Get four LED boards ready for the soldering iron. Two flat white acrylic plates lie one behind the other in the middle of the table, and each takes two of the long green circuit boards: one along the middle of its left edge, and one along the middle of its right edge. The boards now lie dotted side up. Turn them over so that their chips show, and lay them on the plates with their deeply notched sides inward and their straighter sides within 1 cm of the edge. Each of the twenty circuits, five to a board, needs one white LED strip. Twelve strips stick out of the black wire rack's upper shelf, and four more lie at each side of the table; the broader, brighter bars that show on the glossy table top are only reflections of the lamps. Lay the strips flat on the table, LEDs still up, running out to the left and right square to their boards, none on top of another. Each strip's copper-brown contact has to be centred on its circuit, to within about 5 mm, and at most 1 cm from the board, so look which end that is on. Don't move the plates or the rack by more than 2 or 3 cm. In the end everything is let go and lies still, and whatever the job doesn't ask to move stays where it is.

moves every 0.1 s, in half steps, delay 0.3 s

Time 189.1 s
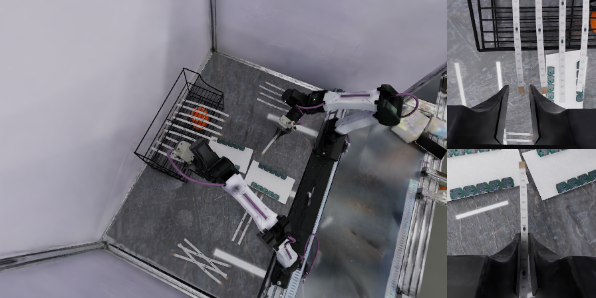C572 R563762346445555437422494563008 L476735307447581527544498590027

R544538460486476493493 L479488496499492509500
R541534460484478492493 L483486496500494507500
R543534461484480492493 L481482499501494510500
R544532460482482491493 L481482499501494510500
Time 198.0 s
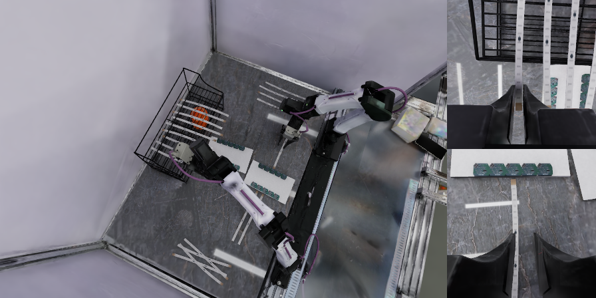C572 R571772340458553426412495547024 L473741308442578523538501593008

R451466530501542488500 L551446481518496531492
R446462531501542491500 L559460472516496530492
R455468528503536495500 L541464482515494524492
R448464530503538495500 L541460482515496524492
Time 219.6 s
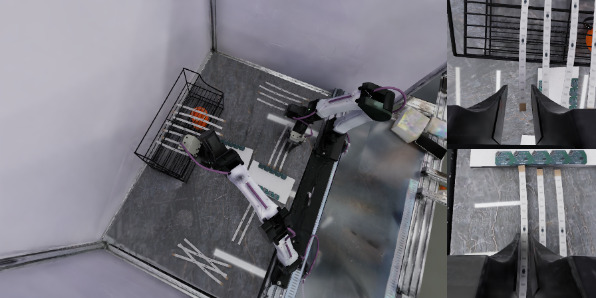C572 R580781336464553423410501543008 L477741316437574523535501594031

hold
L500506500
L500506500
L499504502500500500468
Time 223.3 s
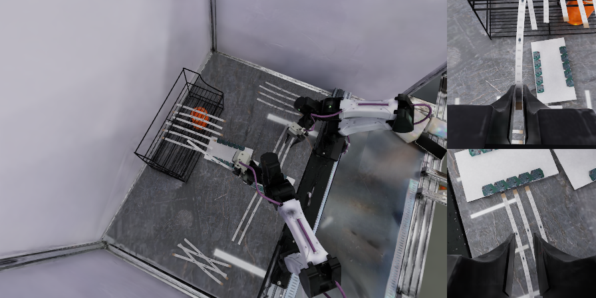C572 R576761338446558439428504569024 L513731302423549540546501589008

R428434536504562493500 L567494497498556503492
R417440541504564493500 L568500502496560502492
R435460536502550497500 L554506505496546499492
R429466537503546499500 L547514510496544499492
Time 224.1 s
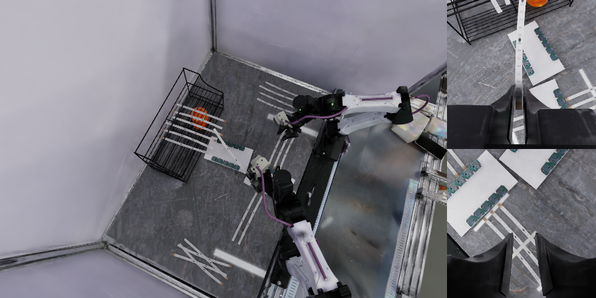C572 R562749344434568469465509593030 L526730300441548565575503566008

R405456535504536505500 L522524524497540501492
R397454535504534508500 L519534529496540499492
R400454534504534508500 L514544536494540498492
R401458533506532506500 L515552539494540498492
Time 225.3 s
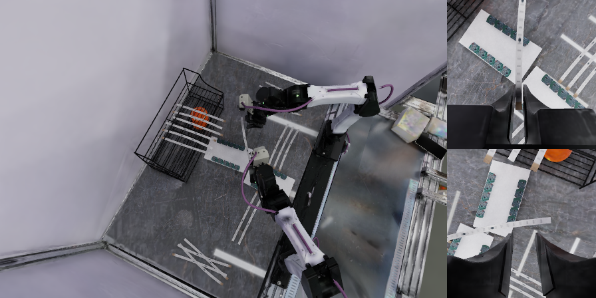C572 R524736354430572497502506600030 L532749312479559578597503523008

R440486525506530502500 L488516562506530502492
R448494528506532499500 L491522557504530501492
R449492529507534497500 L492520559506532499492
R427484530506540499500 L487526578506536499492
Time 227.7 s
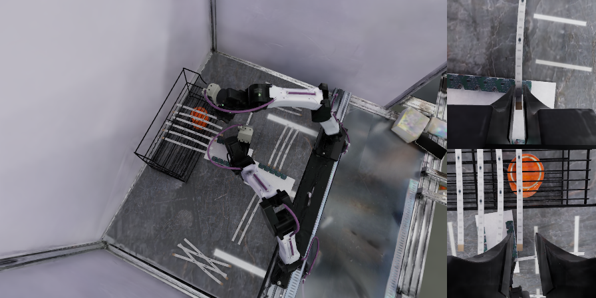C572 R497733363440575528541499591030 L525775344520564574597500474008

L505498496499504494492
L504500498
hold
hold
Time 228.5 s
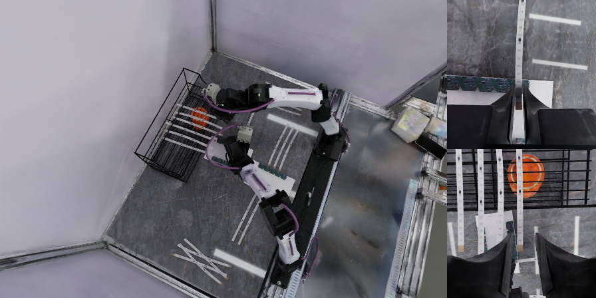C572 R497733363440575528541499591030 L525775343523564573596497472008

L502502511
L507502519
L513508538499500502492
L517512550496498502492
L527516557494498501492
L531522554492498502492
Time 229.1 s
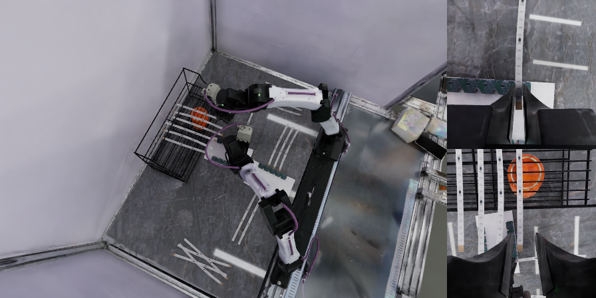C572 R497733363440575528541499591030 L525775345523564573596498472008

L523526534490496501492
L511530519490492501492
R498512496 L503530502493492500492
R496522495500502500500 L501526496494492501492
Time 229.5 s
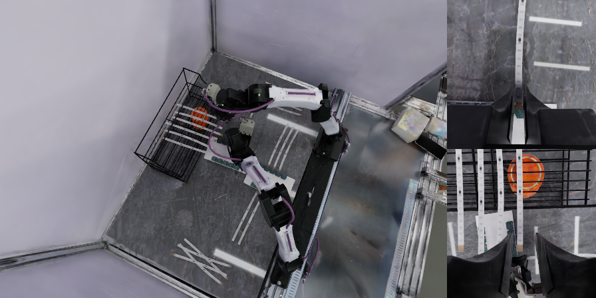C572 R497733363440575528541499591030 L528776354525564573595499469008

R494530494 L501520496497492501492
R499530494 L499516497497494501492
R501530496 L501518496497494501492
R501524496 L501520491494494501492
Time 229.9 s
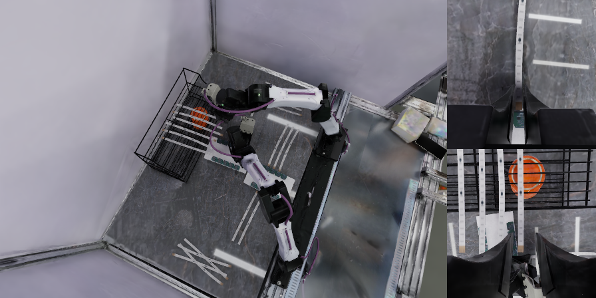C572 R497733363439575528541500591030 L528779355525565572595498469008

R502526497 L501522488494494501492
R505524496 L501522488494494501492
R504520498 L499522487496494499492
R504512498 L498522484496494499492
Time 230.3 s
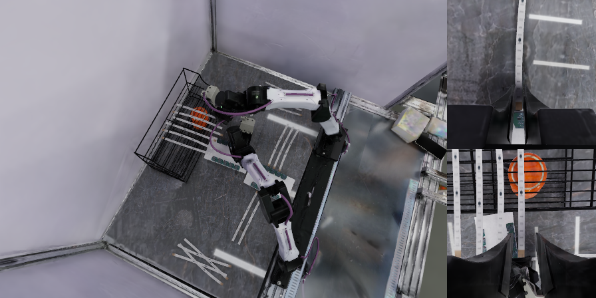C572 R496737363440575528541499591030 L528779356524565572595498469008

R504504498 L498522484496494499492
R505498496 L502520487497494501492
R507494497 L502516489497494501492
R507492497 L501514491497494501492
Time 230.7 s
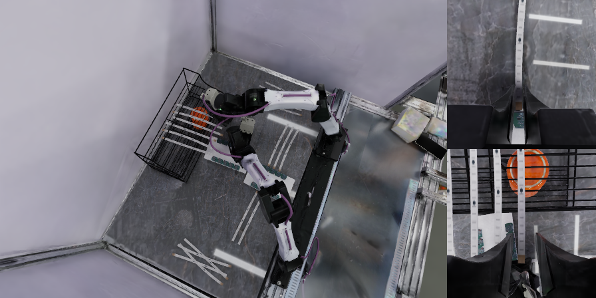C572 R496741363441576528541499591030 L529780355524565572595498469008

R508492498 L497506493497494501492
R508492498 L496498499
R508490498 L497496501
R506482499 L498496499
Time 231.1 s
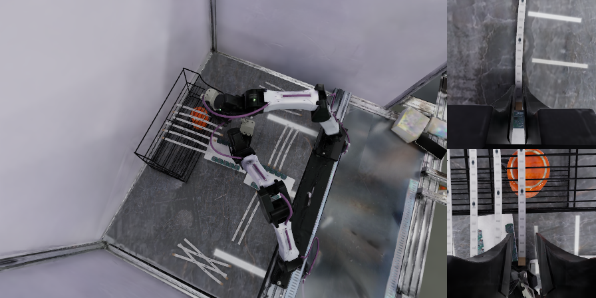C572 R496742363441576528541499591030 L529783354524566571595497470008

R504478498501502506500 L499496497
R501482498 L499496497
R502492501 L501496496
L501496496
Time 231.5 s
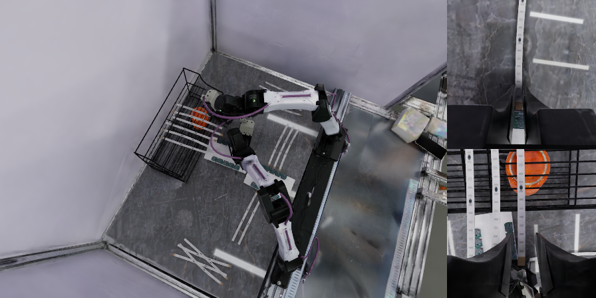C572 R497742362441576528541499591030 L528783354522566572596498472008

R502510504 L501496496
R501508503 L502496497
R499506502 L502496497
R499506502 L501496498
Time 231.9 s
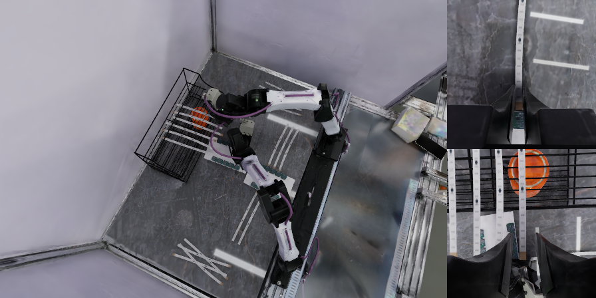C572 R497740362440575528542500591030 L528783354522566572596498472008

R499506502 L501496498
R499506502 L501496498
R499506502 L502496501
R499506502
R499506502 L501496503
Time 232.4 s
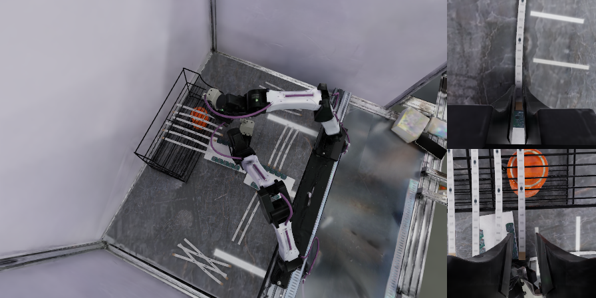C572 R497740362440575529542499591030 L528783354522567571596498473008

R500504500 L499496502
R500504500 L502496504
R499504502 L505496503
R500504500 L507496504
R500504500 L510496507
R500504500 L508496506
R500504500 L508496506
R500504500 L508496506
L508496506
L508496506
L508496506
L507496504
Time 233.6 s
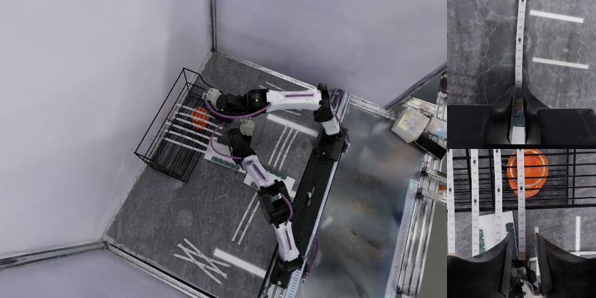C572 R497740362440575529542499591030 L528783353522567571596497473008

L502496504
L499496502
L496498502
hold
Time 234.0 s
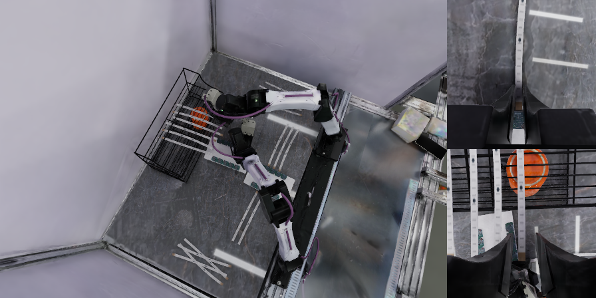C572 R497741362440575529542499591030 L530783354523567571596497472008

hold
hold
hold
hold
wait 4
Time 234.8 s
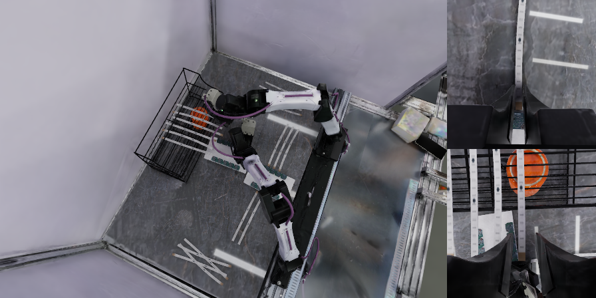C572 R497741362440575529542499591030 L530782354522567571596497472008

hold
L499502497498500499516
L499502497498500499516
L501502498500502500514
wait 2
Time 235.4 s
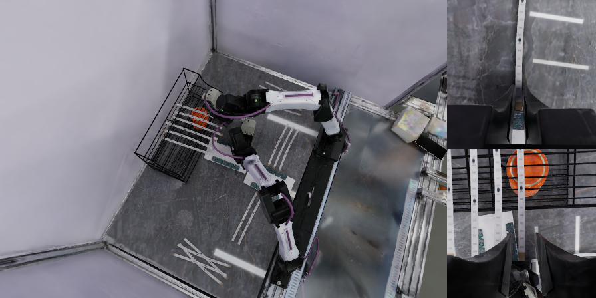C572 R497741362440575529542499591030 L530782354522566571596498472015

hold
hold
R500500500500500500469 L501500498
R500500500500500500469 L501498498
R499500502500500500481 L501480498
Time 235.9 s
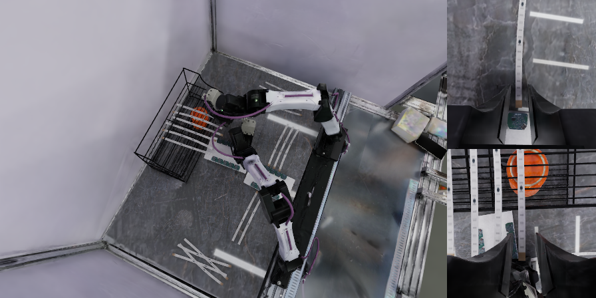C572 R497740362440575529542499591030 L530782354522566571596498472023

R500500500500500500493 L503464499
R500500500500500500493 L498444477500494500500
R500500500500500500493 L492424458502488501500
L488422453503484502500
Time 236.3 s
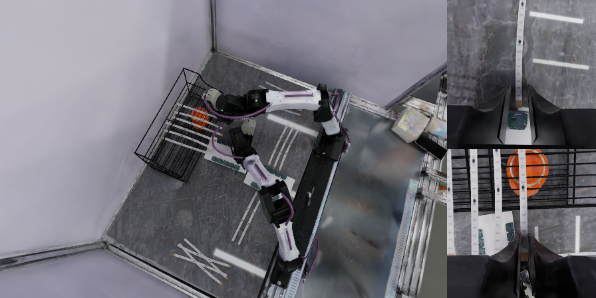C572 R497740362440575529542499591008 L530782354522567571596497472023

R504494498502500504493 L478430442503478502500
R508488498503500507493 L470450434502472501500
R512482496505500511493 L467468420498468499500
R513478494505500511493 L468476443500472500500
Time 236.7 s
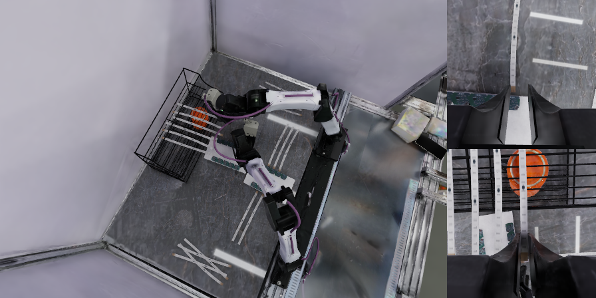C572 R497740362440575529542499591008 L531772349520566573597498474023

R532468488507500514493 L467464449503472502500
R548460479509500518493 L467458449505472503500
R563454470511498524493 L467458430503468502500
R551452474510498521493 L468462447503472502500
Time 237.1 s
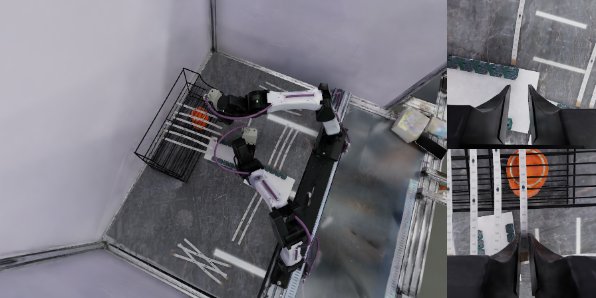C572 R497741362439573529543499591008 L528767337512567574599498485023

R548450475509500526493 L466460446505472503505
R551454474510502528493 L467464444503472502505
R573466470511502527493 L468470426502468501500
R557464473508502524493 L470472441502472501500
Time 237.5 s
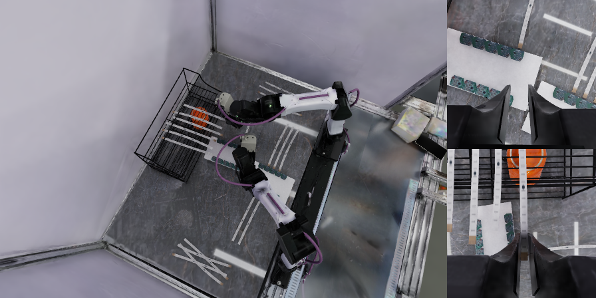C572 R506738358434569531541498591008 L526760327503565576600499496023

R550456476507502529493 L471468439502472501500
R548460479506502528493 L473472436500472500500
R565474474508500524493 L471478421497468498500
R552474477506498521493 L475484433495472497500
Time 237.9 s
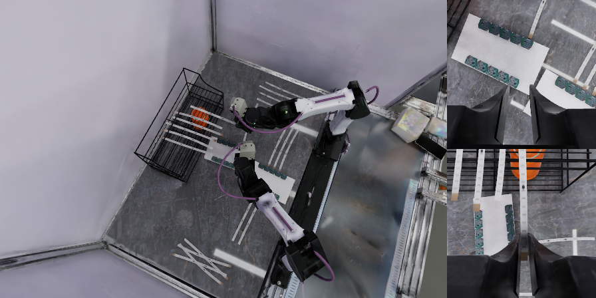C572 R516735353429562533540497592008 L523754317494563577600501507027

R547472476504494519493 L474478435497470498500
R547476476505492518493 L473480432495468497500
R556488475506488513493 L475484423493466496500
R562488465507476512493 L464470428496458495500
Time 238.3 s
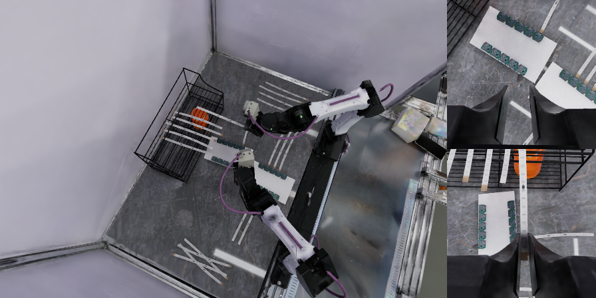C572 R524732349423555533538498593008 L520747308484560578598502519027

R561486463507466512493 L459462436496452495500
R558492460506456506493 L452460461496446495500
R553498449505446503493 L445454482496440495500
R548504443504440501493 L432440515501438498500
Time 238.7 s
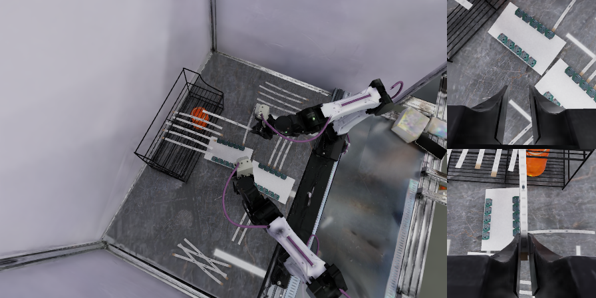C572 R532730345418550528531498595008 L516740298472559576595503533027

R549512437504438498493 L426434535503434499500
R537512448504450498493 L446464534499450497500
R534516446504452498493 L446482538498452496500
R537526445503452495493 L439490541497450498500
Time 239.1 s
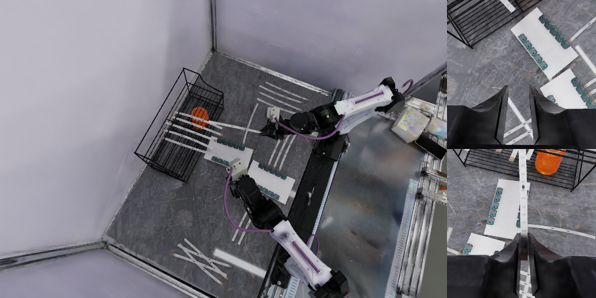C572 R540729340413549511512497599008 L510731296455558568584502554027

R537532448503454495493 L440486546498454499500
R536532447503454495493 L435490558500454500500
R533534443502456497493 L436498556500456500500
R533538440503454495493 L428500565501454503500
